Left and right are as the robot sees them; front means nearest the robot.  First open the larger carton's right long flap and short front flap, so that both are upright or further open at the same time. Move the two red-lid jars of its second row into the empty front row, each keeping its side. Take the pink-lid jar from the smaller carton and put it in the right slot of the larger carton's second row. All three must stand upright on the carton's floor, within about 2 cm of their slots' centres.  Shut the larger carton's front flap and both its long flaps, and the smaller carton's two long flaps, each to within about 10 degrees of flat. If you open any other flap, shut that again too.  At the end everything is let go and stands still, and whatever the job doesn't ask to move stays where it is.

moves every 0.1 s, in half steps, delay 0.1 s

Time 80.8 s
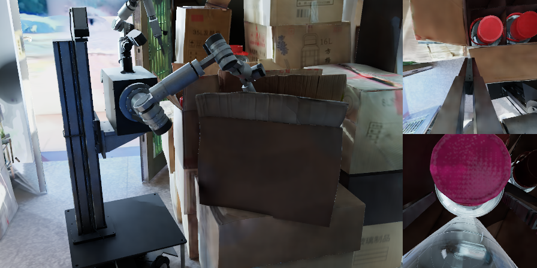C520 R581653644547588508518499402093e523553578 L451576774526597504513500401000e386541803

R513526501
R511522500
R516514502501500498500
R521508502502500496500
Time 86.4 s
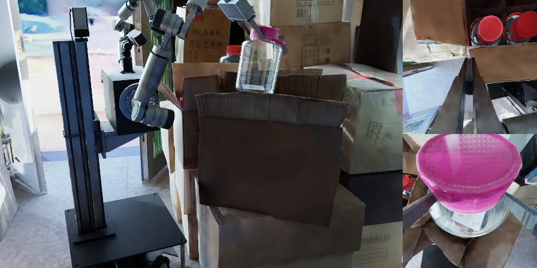C520 R552536641561574527541499409088e483526574 L451576774526597504513500401000e386541803

R422440541503472493490
R417450544505470493490
R414458545505470493490
R412466546504470495490
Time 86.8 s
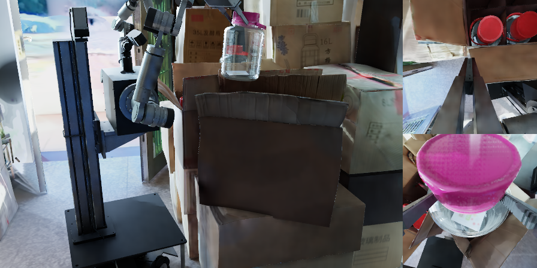C520 R532524652556570544563499422088e476524576 L451576774526597504513500401000e386541803

R411474548503468497490
R407484552503468497490
R404492555503468497490
R404494564503470497490
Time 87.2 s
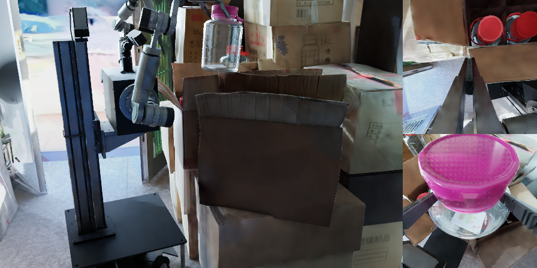C520 R514522662546569556578499437088e473523578 L451576774526597504513500401000e386541803

R406494569503470497490
R410496577503472499490
R412496583503474499490
R422500589503476499490
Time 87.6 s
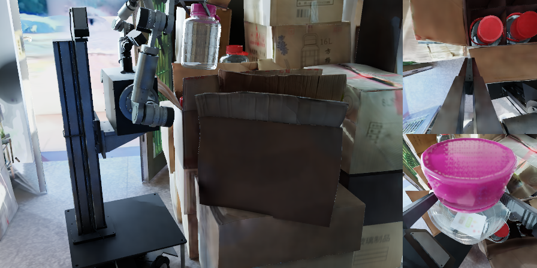C520 R494521678534567566589499455087e470523584 L451576774526597504513500401000e386541803

R434502592503478499490
R455514594503484499490
R470526594503490499490
R490540591
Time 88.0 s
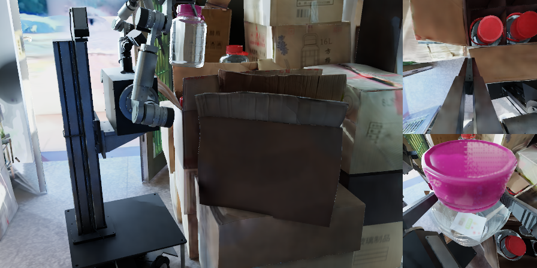C520 R483524698526565571594499466087e469524596 L451576774526597504513500401000e386541803

R506548589
R525562580499502502490
R539572573497504501490
R562580560497508501490
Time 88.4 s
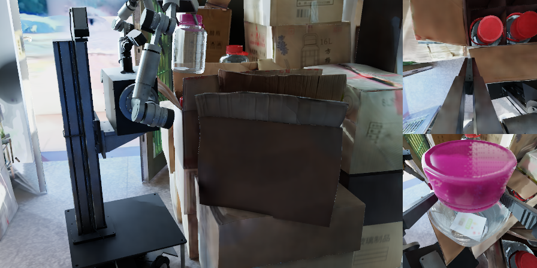C520 R488537716526566570594499465087e473527604 L451576774526597504513500401000e386541803

R576586551497510501490
R592586540497512501490
R598584534497514501490
R599578528497512501490
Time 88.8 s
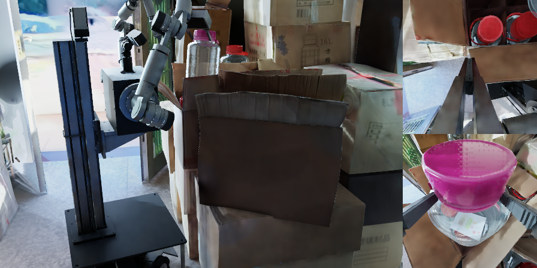C520 R507556725532567566590499457086e482531609 L451576774526597504513500401000e386541803

R597574523497510501490
R586564516499510502490
R577554512499508502490
R568542509499508502490
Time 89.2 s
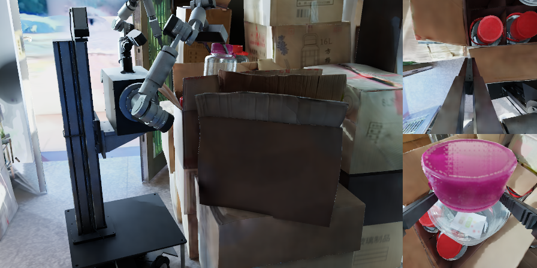C520 R527572729537569562587499450086e492537613 L451576774526597504513500401000e386541803

R560534506499506502490
R546524504
R535516504499504502490
R523506503
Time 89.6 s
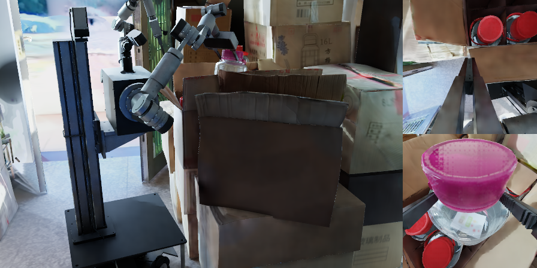C520 R537576729538570561585499448086e496540615 L451576774526597504513500401000e386541803

R514502502
R506500500
hold
hold
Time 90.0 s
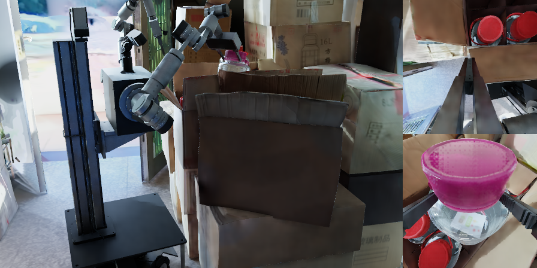C520 R538577730538570561585500447086e496541616 L451576774526597504513500401000e386541803

hold
R502500501
hold
R504510502500502500490
R506518500500506500490
R507528499500512500490
R504536500500514500490
R503546499500518500490
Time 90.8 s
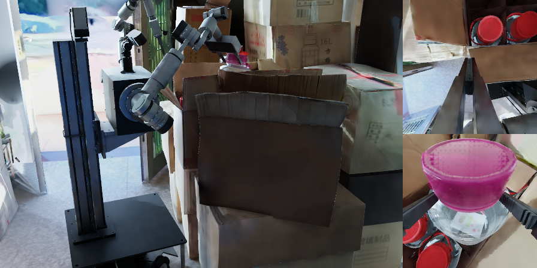C520 R539582729542570558581500441086e495541617 L451576774526597504513500401000e386541803

R503554497501524498490
R503562497499526497490
R503568497498528499490
R498574495498530499490
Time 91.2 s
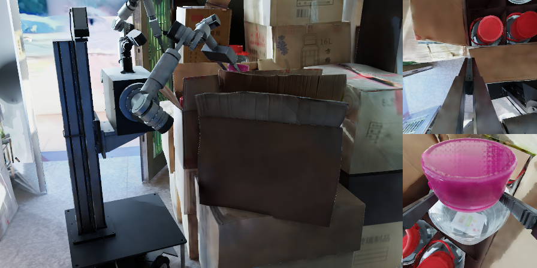C520 R540595729554569548567500426086e490542622 L451576774526597504513500401000e386541803

R492574492498530499490
R489574489496530505490
R487572490494532508490
R482574492492522510490
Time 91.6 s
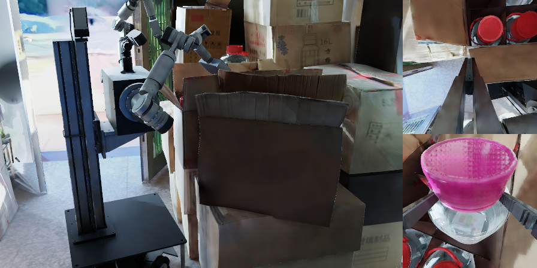C520 R537613727561573531546499411085e485548632 L451576774526597504513500401000e386541803

R479576493491514511490
R483574495493512512490
R482576497495512513490
R482574497494512515490
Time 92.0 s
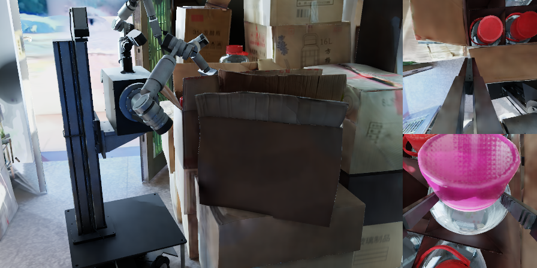C520 R533628726556580522537499407083e485556640 L451576774526597504513500401000e386541803

R484572496494510515490e520548525
R488566497495508511490e522544520
R493558497496508509490
R493546497497504507490
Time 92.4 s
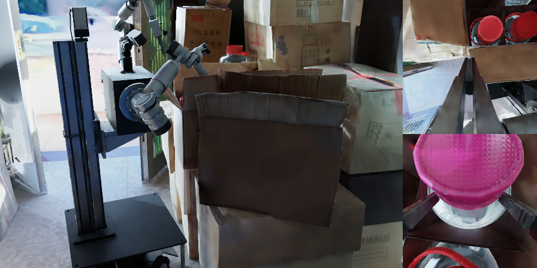C520 R531640726551584516532499405083e488563643 L451576774526597504513500401000e386541803

R494540498
R496528498
R496520498
R501512498
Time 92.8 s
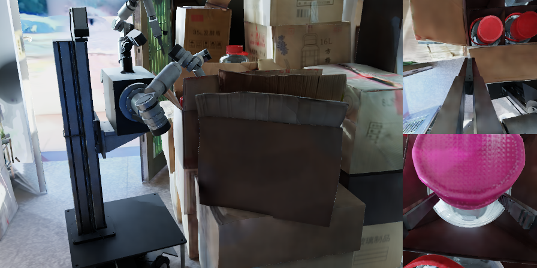C520 R530646725550585516531499405082e489566645 L451576774526597504513500401000e386541803

hold
hold
hold
R498502499500500500514
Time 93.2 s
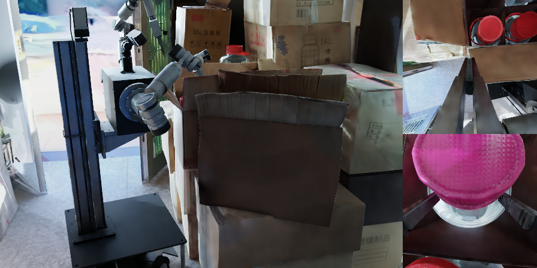C520 R530646726550585516531499405083e489566645 L451576774526597504513500401000e386541803

R499502497500500500511
R499502497498500499507
hold
hold
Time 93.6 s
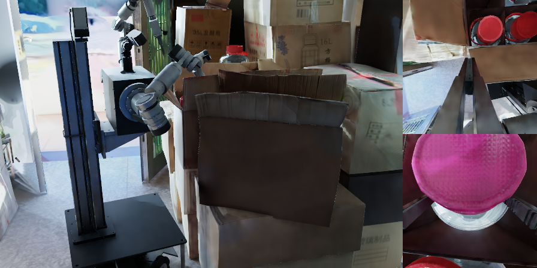C520 R530646726550585516531499405093e489566645 L451576774526597504513500401000e386541803

hold
R491486496
R479472493
R484444498499494502500
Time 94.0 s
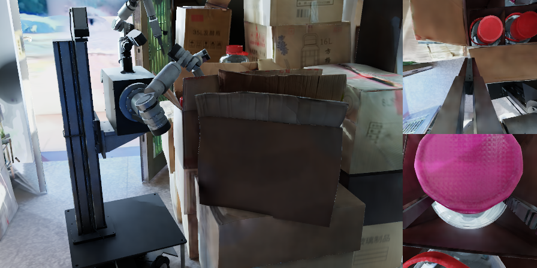C520 R528644725550585515531499405093e488564644 L451576774526597504513500401000e386541803

R494420500498488506500
R500402500501484503500
R502392501503480499500
R501380498504474495500
